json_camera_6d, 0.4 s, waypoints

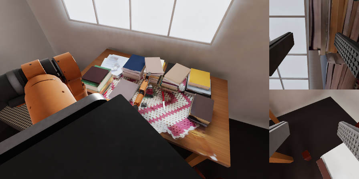R 734 466 586, 58 7 81, 64 58 -50, 73. L 118 -106 1026, 36 -71 61, 0 65 76, 65. Base. Head 50 49. Camera 868, 0 -65 -76
{"right": {"position": [0.734, 0.466, 0.586], "rotation": [0.509, -0.811, -0.289, 0.640, 0.580, -0.504], "gripper": 0.073}, "left": {"position": [0.118, -0.106, 1.026], "rotation": [0.932, 0.276, -0.233, -0.004, 0.653, 0.758], "gripper": 0.065}, "base": [0.000, 0.000, 0.000], "head": [0.874, 0.849]}

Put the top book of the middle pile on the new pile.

{"right": {"position": [0.734, 0.466, 0.586], "rotation": [0.508, -0.811, -0.289, 0.640, 0.580, -0.503], "gripper": 0.073}, "left": {"position": [0.127, -0.128, 1.047], "rotation": [0.933, 0.279, -0.228, -0.010, 0.652, 0.758], "gripper": 0.066}, "base": [0.000, 0.000, 0.000], "head": [0.874, 0.850]}
